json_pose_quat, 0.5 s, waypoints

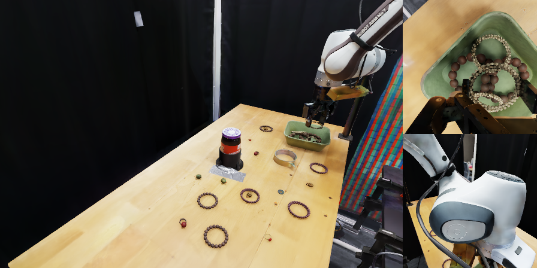R 470 -221 96, 2 -3 -100, 57 82 -2, 65. Camera 357 658 484, 55 -67 -50, -78 -63 -1
{"arm": {"position": [0.470, -0.221, 0.096], "rotation": [0.013, 0.298, 0.954, -0.012], "gripper": 0.065}}

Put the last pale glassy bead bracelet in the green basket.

{"arm": {"position": [0.472, -0.264, 0.064], "rotation": [0.001, 0.287, 0.958, -0.001], "gripper": 0.025}}
